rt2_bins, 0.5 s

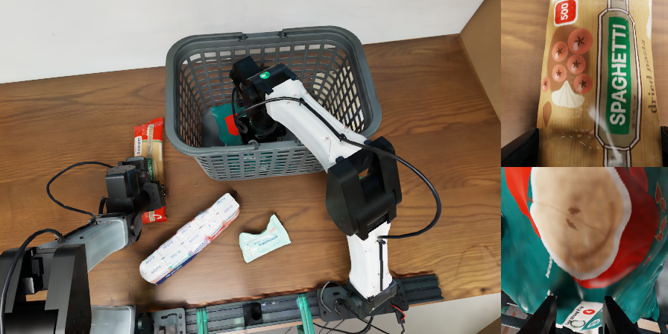R 383 -59 123, 7 9 -99, 20 -98 -8, 30. L 342 239 24, 63 0 -78, 1 -100 0, 75. Camera 21 -1 830, 39 -5 -92, -13 -99 0

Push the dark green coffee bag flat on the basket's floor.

0 128 128 128 128 129 129 186 128 128 128 128 128 128 173
